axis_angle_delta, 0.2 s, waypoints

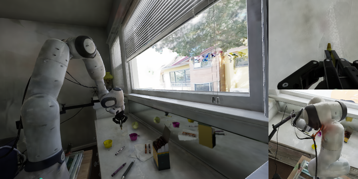R 362 406 59, 3 34 -94, 100 -5 2, 8. Camera 267 -531 415, 25 97 -6, 96 -26 -9

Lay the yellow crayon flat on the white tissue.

position: 1.5 -9.8 3.4; rotation: -0.03 0.18 -0.98 6.6; gripper: 0.0
